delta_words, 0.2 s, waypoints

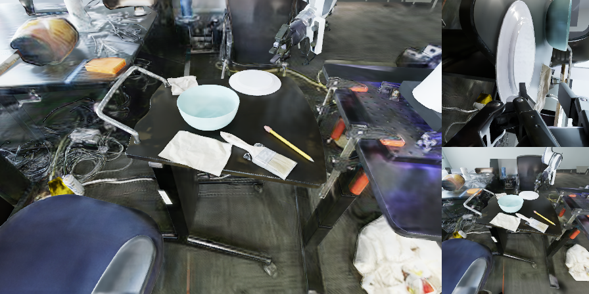R 195 321 817, -67 36 -65, -28 -93 -24, 40. Camera 386, -1 70 71, 100 1 0

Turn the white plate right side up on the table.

R right 5 down 39 away 9 tipnear 8 cw 1 tipleft 10 open 1
